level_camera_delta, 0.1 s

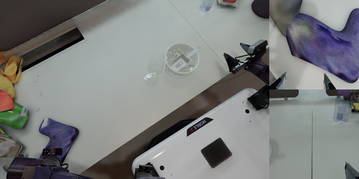R 437 686 381, -53 25 81, 84 5 54, 92. L -300 690 -70, -37 93 6, 1 -6 100, 43. Camera 799, 0 96 29, 100 0 0

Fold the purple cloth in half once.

R500500500 L496501493497495495495
